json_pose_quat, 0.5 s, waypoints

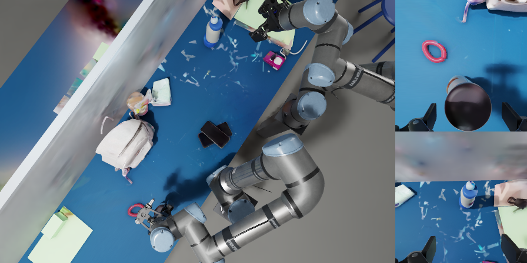R 381 -336 424, 50 0 -87, 0 -100 0, 88. L 281 478 201, 18 0 -98, 0 -100 0, 88. Camera 268 218 1452, 7 -9 -99, -82 -57 0
{"right": {"position": [0.381, -0.336, 0.424], "rotation": [0.002, 0.966, -0.001, 0.257], "gripper": 0.088}, "left": {"position": [0.281, 0.478, 0.201], "rotation": [0.002, 0.996, 0.002, 0.088], "gripper": 0.088}}

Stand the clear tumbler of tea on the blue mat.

{"left": {"position": [0.277, 0.478, 0.157]}}
